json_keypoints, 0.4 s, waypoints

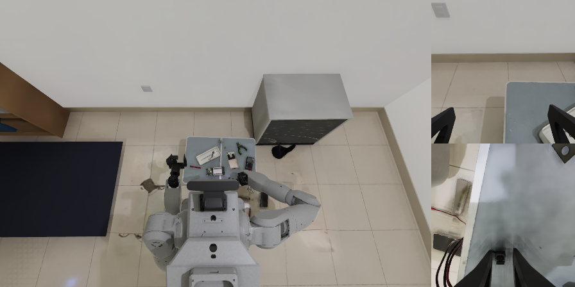R 320 -230 14, 0 1 -100, 97 24 0, 20. L 447 249 283, 93 0 -37, 0 -100 0, 89. Camera 56 -3 1558, 36 -1 -93, 0 -100 1
{"right": {"points": [319.7, -231.7, 134.4, 300.6, -235.2, 14.3, 339.2, -225.7, 14.5]}, "left": {"points": [335.7, 249.3, 328.0, 447.0, 195.0, 283.1, 447.1, 303.7, 283.5]}}

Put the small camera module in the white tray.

{"right": {"points": [320.4, -231.1, 132.6, 300.2, -234.7, 12.6, 339.4, -225.1, 12.5]}, "left": {"points": [335.7, 249.3, 328.0, 447.0, 194.6, 283.1, 447.1, 304.0, 283.5]}}
